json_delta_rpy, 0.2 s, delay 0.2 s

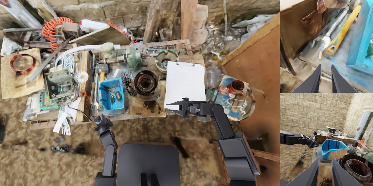R 471 -41 248, 1 100 -1, 99 0 17, 22. L 424 358 37, 75 46 -48, 52 -85 1, 19. Camera 374 99 885, 25 1 -97, 4 -100 0

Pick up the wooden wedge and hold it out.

{"left": {"position": {"x": 3.8, "y": 3.3, "z": -3.9}}}
